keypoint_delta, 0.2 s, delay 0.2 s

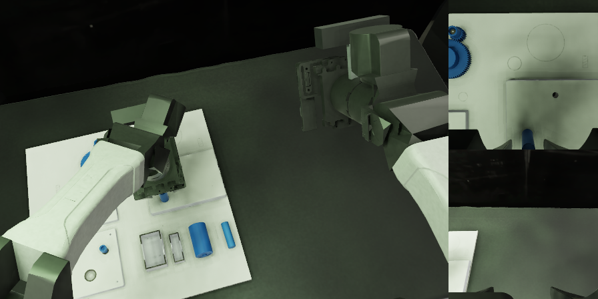R 158 592 394, -19 66 73, 97 1 24, 74. L -125 763 322, -9 93 35, 97 -1 26, 41. Camera 819, -1 88 48, 100 1 0

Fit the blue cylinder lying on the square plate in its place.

L499506500497502494505501497
